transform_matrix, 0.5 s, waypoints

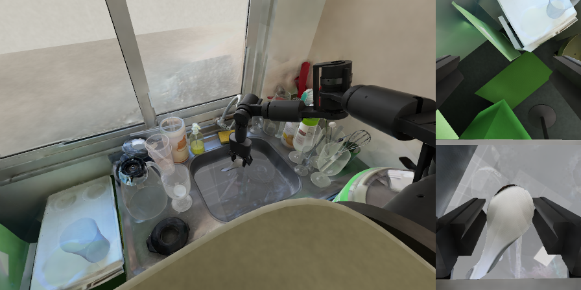R 594 -459 -44, 15 -18 -97, -89 -45 -6, 45. L 458 426 409, 28 -1 -96, -64 -75 -18, 78. Base. Head -32 46. Camera 107 -31 730, 59 -37 -72, -52 -85 1
right matrix: 0.426 -0.891 0.155 0.594 -0.876 -0.449 -0.176 -0.459 0.226 -0.061 -0.972 -0.044; gripper: 0.045
left matrix: 0.718 -0.638 0.277 0.458 -0.663 -0.749 -0.005 0.426 0.211 -0.180 -0.961 0.409; gripper: 0.078
base: 0.000 0.000 0.000
head: -0.551 0.799

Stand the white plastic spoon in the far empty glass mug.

right matrix: 0.558 -0.696 0.451 0.567 -0.526 -0.718 -0.457 -0.530 0.642 0.018 -0.767 0.082; gripper: 0.030
left matrix: 0.719 -0.638 0.277 0.458 -0.662 -0.749 -0.006 0.426 0.211 -0.179 -0.961 0.410
